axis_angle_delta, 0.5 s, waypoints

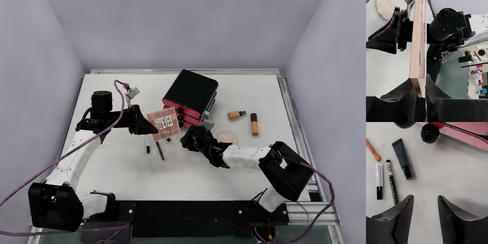R 294 -4 74, 72 41 -56, 7 -85 -53, 31. L 245 113 265, 17 -96 -23, -57 -29 77, 12. Camera -147 7 965, 51 0 -86, 0 -100 0

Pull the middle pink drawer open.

right position: 2.9 2.0 3.1; rotation: 0.64 -0.32 -0.70 31.9; gripper: 3.1
left position: 2.8 1.3 -0.1; rotation: 0.10 0.72 0.69 9.8; gripper: 0.0
